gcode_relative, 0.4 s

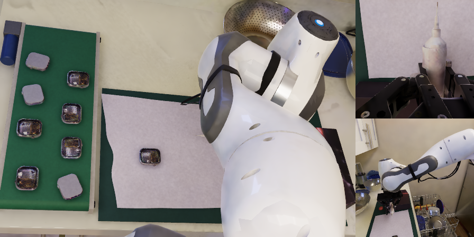R 551 -395 103, 0 2 -100, 100 -4 0, 27. Camera 145 -9 859, 49 -30 -82, -16 -96 25

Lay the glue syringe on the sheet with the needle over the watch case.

G91 G1 X7.4 Y37.1 Z-51.5 A0.0 B0.0 C-0.3 S0.0
